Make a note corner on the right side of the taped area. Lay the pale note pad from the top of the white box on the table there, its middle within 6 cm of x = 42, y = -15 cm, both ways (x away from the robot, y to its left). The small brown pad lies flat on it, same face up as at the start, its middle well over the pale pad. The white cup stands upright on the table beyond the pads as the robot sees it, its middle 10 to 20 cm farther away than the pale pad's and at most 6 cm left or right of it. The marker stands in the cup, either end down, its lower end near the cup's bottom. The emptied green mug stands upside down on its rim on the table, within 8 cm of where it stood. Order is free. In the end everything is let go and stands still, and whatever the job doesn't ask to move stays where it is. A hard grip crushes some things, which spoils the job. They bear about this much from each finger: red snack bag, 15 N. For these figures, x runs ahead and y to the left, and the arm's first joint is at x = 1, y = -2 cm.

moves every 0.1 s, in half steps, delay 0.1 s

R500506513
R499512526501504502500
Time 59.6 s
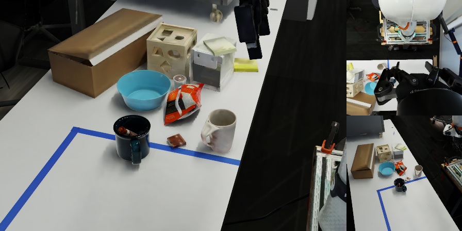C536 R540603446525596492471500404085e634542417

R499524551501508502500
R498536577504510502500
R499540588504512502500
R500544593504512502500
R500544596504510502500
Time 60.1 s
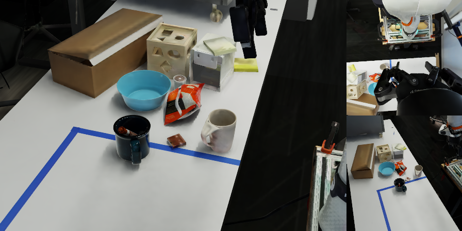C536 R539609458523597492463501407085e632541417

R501544597504510502500
R501534577504506502500
R501534577504506502500
R500534583506508501500
R502538592506510501500
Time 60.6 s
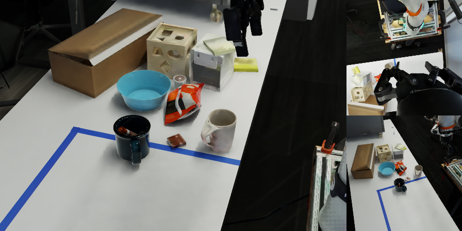C536 R539616470521597492457502410085e627539419

R502532576503506500500
R502534579503506500500
R501536584506508501500
R501538594506508501500
R502530579504506502500
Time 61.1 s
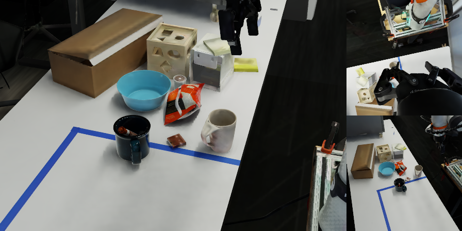C536 R539623484520598493450504413085e621536421

R502530582503506500500
R499530588504508499500
R498530600506508501500
R498524584504506499500
R499526588504506499500
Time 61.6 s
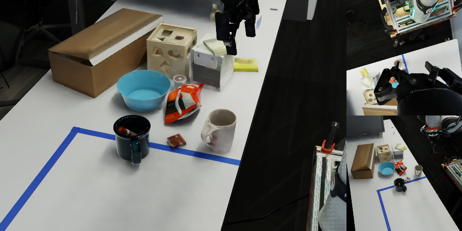C536 R539631498518598493444504417085e613534426

R497526592504508499500
R497530602506508501500
R499524588504506499500
R500526590504506499500
R498528594504508499500
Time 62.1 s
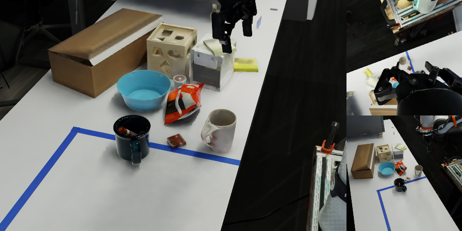C536 R538636510516599494439505421085e605532431

R499532601504510499500
R500526586502508499500
R495528586503508500500
R492530589501508502500
R490534596502510503500
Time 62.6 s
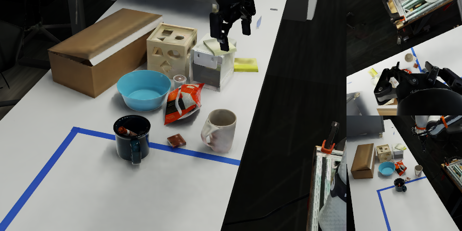C536 R539643524516599496434508425085e595532438

R492528582500508503500
R492530586501508502500
R490532590502508503500
R489534598502510503500
R492528582501508504500
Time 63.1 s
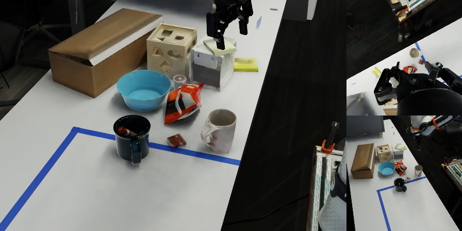C536 R538649538515599497429509430085e585535446

R492530586501508504500
R492532592502510503500
R490536600502510503500
R492530586502508503500
R492532589502508503500
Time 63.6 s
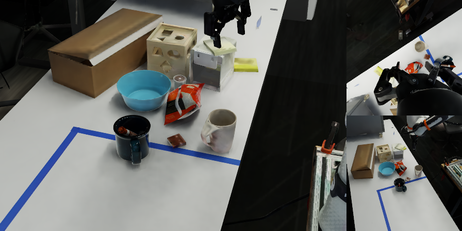C536 R538656552513599498424509436085e574540455

R490534593502508503500
R492536602502510503500
R492530586502508503500
R490532590502508503500
R488534594502508503500
